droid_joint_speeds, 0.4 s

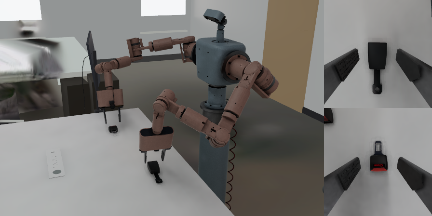R joints -12 68 10 -48 98 76 -65, 559 -230 66, 2 38 -93, 100 -4 1, 75. L joints -130 -72 125 -93 -58 103 51, 479 290 63, -4 -37 -93, -100 10 0, 76. Camera 943 1679 850, -32 -88 -34, -94 34 0

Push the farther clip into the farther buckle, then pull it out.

[-0.03, 0.02, 0.00, 0.04, -0.01, -0.03, -0.02, 0.07, 0.04, 0.00, 0.00, 0.02, 0.03, -0.04, 0.04, 0.08]
